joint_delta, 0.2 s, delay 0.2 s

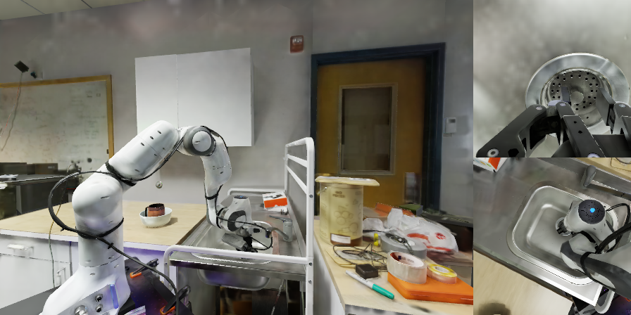R joints -16 45 5 -119 -14 171 3, 576 -95 -138, 13 0 -99, 5 100 0, 34. Camera -138 -680 428, 74 67 -4, 67 -74 -1

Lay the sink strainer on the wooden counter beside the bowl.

R510544491540496515502501
